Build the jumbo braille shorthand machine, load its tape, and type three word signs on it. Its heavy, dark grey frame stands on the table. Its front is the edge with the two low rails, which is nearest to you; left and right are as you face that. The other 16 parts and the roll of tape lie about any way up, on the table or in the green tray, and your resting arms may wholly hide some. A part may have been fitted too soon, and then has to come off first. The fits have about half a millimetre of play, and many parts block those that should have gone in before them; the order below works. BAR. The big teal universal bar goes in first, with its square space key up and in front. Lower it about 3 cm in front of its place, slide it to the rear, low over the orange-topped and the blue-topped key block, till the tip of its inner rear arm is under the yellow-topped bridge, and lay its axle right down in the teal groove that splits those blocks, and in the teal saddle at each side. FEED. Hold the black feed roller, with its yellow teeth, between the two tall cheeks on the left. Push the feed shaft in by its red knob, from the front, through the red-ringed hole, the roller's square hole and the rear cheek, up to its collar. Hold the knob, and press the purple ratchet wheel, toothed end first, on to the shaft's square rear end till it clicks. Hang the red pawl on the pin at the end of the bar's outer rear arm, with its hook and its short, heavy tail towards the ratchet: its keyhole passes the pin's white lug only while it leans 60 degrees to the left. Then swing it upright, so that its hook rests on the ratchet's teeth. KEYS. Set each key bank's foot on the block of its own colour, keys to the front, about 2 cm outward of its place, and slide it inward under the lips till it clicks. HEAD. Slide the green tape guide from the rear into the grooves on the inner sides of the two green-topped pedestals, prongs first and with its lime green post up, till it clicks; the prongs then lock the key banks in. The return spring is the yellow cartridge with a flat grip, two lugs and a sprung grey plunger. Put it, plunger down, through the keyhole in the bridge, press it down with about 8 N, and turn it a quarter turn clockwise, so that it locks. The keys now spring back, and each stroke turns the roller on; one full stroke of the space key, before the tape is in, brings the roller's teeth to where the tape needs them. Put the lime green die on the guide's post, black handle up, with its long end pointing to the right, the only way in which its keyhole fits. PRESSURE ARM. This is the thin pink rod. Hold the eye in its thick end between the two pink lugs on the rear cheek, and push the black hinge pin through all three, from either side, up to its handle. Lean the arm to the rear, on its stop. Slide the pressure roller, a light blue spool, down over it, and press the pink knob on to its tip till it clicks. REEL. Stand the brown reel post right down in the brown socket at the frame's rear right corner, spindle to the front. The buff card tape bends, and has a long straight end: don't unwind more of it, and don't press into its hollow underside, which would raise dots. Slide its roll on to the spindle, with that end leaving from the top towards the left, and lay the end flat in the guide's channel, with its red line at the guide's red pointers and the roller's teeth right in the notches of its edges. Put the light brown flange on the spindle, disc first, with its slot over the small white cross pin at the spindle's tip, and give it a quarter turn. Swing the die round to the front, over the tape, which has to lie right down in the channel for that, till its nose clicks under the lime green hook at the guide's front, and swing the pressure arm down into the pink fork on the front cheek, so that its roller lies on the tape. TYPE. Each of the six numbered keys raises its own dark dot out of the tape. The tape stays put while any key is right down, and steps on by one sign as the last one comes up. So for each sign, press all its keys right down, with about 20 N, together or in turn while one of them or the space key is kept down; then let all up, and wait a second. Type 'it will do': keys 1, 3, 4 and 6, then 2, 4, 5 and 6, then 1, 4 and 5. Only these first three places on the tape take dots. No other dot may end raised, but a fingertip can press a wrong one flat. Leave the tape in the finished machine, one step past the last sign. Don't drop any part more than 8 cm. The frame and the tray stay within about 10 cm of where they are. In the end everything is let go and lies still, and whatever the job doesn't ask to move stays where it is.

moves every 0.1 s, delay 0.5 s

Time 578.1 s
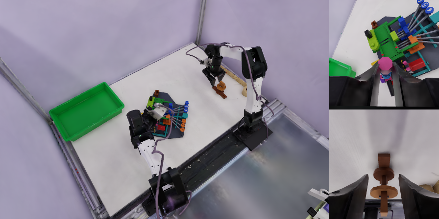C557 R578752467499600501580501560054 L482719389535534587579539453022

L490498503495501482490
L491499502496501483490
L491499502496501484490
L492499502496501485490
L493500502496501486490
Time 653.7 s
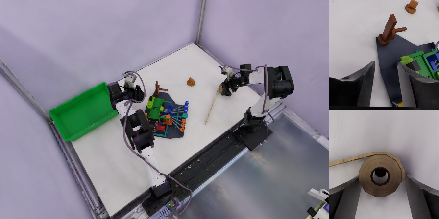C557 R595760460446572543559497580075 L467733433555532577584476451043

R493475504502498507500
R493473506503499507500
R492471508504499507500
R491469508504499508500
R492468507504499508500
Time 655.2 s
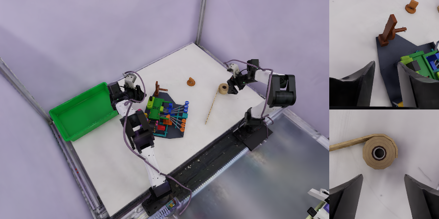C557 R601749456449575541560497580075 L467733433555532577584476451043

R492480493481490475505
R493483493482489473500
R495488493483488469500
R497491494484486467500
R493495495487485467500
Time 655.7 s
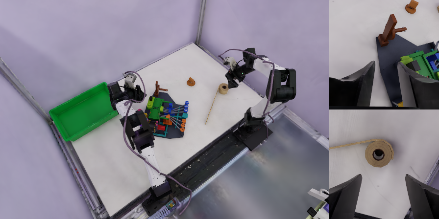C557 R599741459455584531553497585078 L467733433555532577584476451043

R490498497489484469500
R490501497491485472505
R490503499493486475505
R497505498496491483500
R502505497498495489500
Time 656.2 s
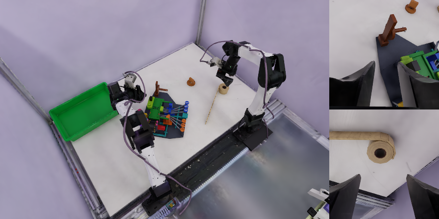C557 R593739461490599505533499594083 L467733433555532577584476451043

R506503497500500495500
R507504496
R504503496
R501500497500503501500
R499496498500503502500
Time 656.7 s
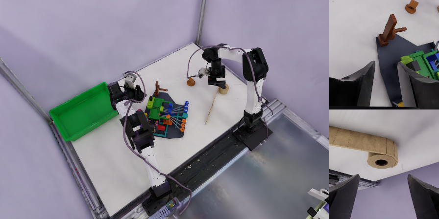C557 R588746462521598496512501599087 L467733433555532577584476451043

R499496497499503502500
R500495496499504502500
R500495496499504502500
R499495496499504502500
R499495496499503502500
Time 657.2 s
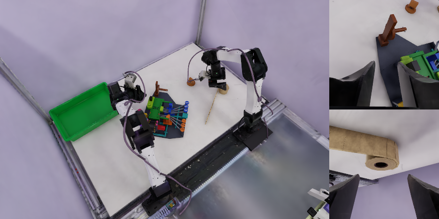C557 R590749461527596497509501600087 L467733433555532577584476451043

R499495496499503501500
R499495497
R498496499
R498496501
R498497503
R498497502
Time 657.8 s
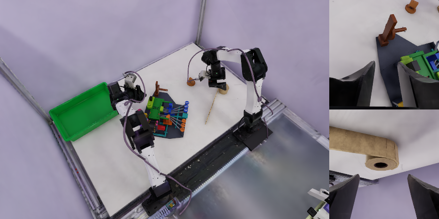C557 R590749461526596497509501600087 L467733433555532577584476451043

R499498502
hold
hold
hold
hold
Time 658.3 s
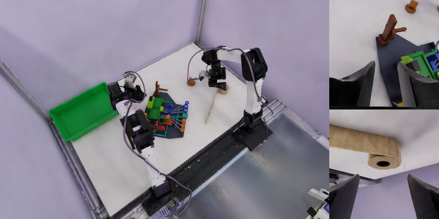C557 R590748460526596495512502599087 L467733433555532577584476451043

R501505500
R503510500
R504515500
R505520499500500501500
R506523498
R505523499
R504523500
R503522500
R503521500
R503520499
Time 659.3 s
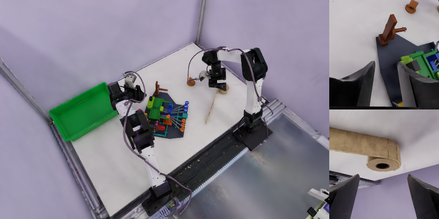C557 R591750460526597496513501599087 L467733433555532577584476451043

R502517499
R502515498498498499500
R502514497498498499500
R502514496497498499500
R503513496497498499500
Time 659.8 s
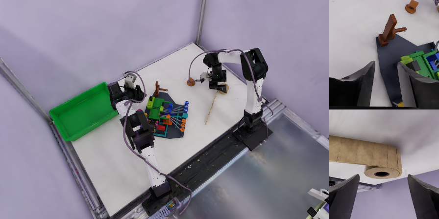C557 R592754461525597497514500599087 L467733433555532577584476451043

R503513496497498499500
R503512496497498499500
R501509498
R500505499
hold
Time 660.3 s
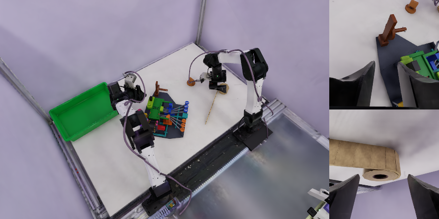C557 R592755461524597498513499599087 L467733433555532577584476451043

hold
hold
hold
hold
R501499499500500499460
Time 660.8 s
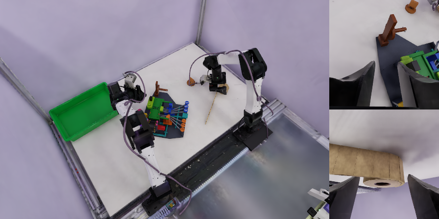C557 R593759460525597496512502599087 L467733433555532577584476451043

R501499499500500499460
R501499500500500500460
R501499500500500500460
R501499500500500500460
R500499500500500500460
hold
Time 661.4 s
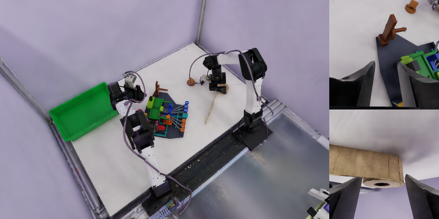C557 R592759460525597496511501599070 L467733433555532577584476451043

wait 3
R500494500 L500494500
R500489500 L501488500
R500478499 L502479500500502500500
R500467500 L504469501
R495457502500500503490 L507463503501506501500
R490451503501500506490 L513465502501509501500
R464457496496499523490 L520476501500513501500
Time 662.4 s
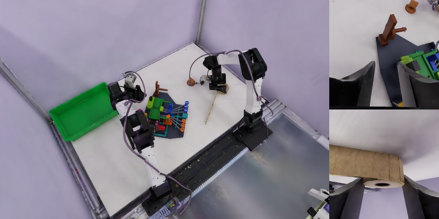C557 R592759460525597496511502599063 L467733433555532577584476451043

R441465487490497538490 L526492499499515500500
R419467483488494552490 L528511498497516498500
R405464484488491560490 L528525498495517497500
R401456489492490563490 L524527498495515496500
R399448495496489564490 L521521497496514496500
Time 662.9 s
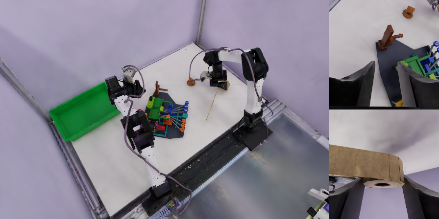C557 R591750461523597494512503599063 L467723435557532576583478448043

R407450504501491558490 L516512496498510497500
R415452510505492553490 L511505496500507497500
R423461512508493546490 L508503496500505498500
R428469512509494541490 L506504497499504498500
R432479508508495537490 L506504497499503498500
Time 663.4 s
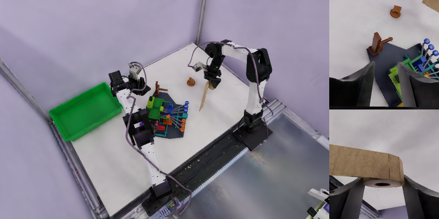C557 R568740455471594480500521598063 L475724436568533566573478436043

R436485507507497533490 L505503498499503497500
R441491508507499530490 L505503499499502498500
R445495508507501527490 L504504500
R451499506506502524490 L502503500
R456501505506503521490
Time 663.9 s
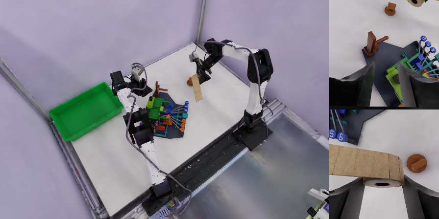C557 R545733457431569479485515598063 L477725435571533562570477432043

R460501502505502520490
R463501500504502518490 L499498501
R467500497503502517490
R469498495503501517490
R472495495503501516490
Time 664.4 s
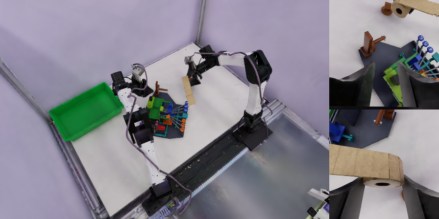C557 R531737457418554482484508598063 L479726435573532560568475431043

R474493495504501515490
R477491495503501514490
R478491494503501514490
R479491495503501513490
R480493495503501512490
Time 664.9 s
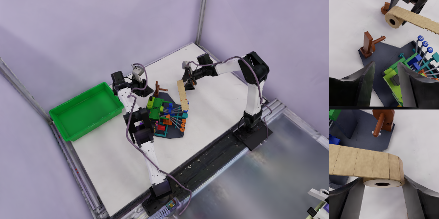C557 R523744455411543487488505599063 L479726435573532560568475431043

R479493496503500510490
R479493498504500509490
R479494500504500508490
R480495501504501507490
R481495502503501506490
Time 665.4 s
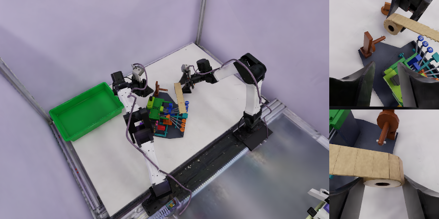C557 R518746451406533488489505599063 L479726435573532560568475431043

R482494502503501505490
R485491503504500505490
R486488505504500506490
R487486506505500506490
R487486506505500506490
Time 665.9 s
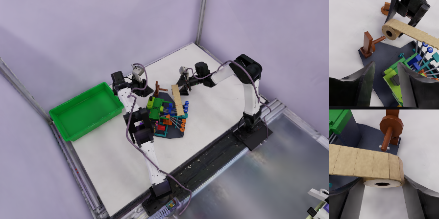C557 R514748449405529488489505599063 L479726435573532560568475431043

R487486506505500506490
R487486506504500506490
R488486505504500506490
R492488504503500505490
R496492503502500503490
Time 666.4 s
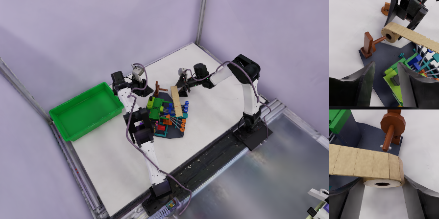C557 R513750448405529488490506599063 L479726435573532560568476431043

R498497502
R500499501
hold
R501502499
R501502499
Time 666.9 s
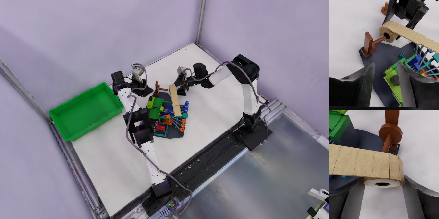C557 R510747449404525489489502599063 L479726435573532560568476431043

R501502499
R501502499
R501502499
R501502499
R501502499
R501502499
R499502499
R497501499
R495502499
R494502499
R495502499
R497501500
R498499501
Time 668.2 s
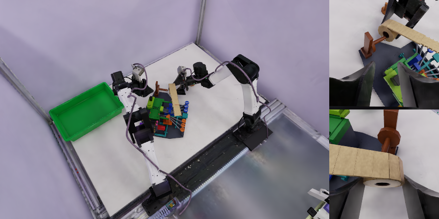C557 R509746450404524490490501599063 L479726435573532560568476431043

R498498501
R498498501
R498498501
hold
hold
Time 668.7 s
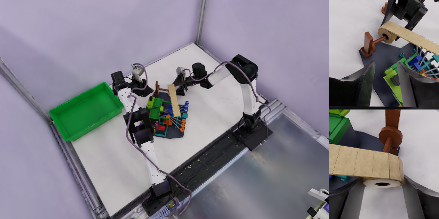C557 R508747449404525489489502599063 L479726435573532560568476431043

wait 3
R499500499
R498500499
R496500499
R495500500
R496501500
R497501499
R499501498
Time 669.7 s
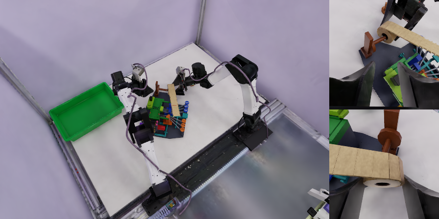C557 R508746449404525489489502599063 L479726435573532560568476431043

R500501497
R500501496
R501501496
R500500496500501500490
R500500496500502500490
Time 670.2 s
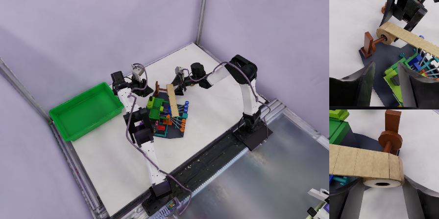C557 R506746449404525489489501599063 L479726435573532560568476431043

R499500496
R499500496501503501490
R500500497501503501490
R500499497501504501490
R502501497500504500490
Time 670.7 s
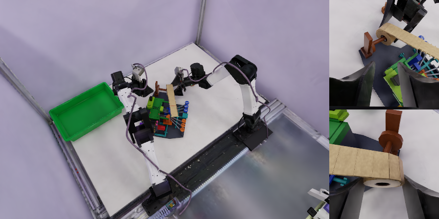C557 R506747449404525490490502600063 L479726435573532560568476431043

R502501497500504500490
R503500498500505501490
R503499498500505501490
R503499498500505501490
R502498498501505501490
